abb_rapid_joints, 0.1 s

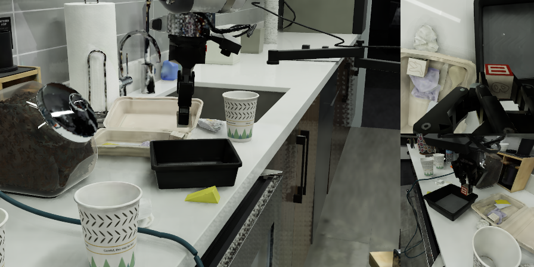R joints -33 22 -16 -102 12 127 -55, 480 454 106, 0 7 -100, -100 0 0, 31. Camera -614 445 385, 96 -2 -28, -2 -100 0
MoveAbsJ [-33.3,22.4,-15.9,-102.1,11.6,127.4,-55.1], vmax, fine, tool0;
g_MoveTo 30.7;

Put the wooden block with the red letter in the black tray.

MoveAbsJ [-30.1,8.2,-16.0,-124.3,8.0,135.6,-55.9], vmax, fine, tool0;
g_MoveTo 0.0;
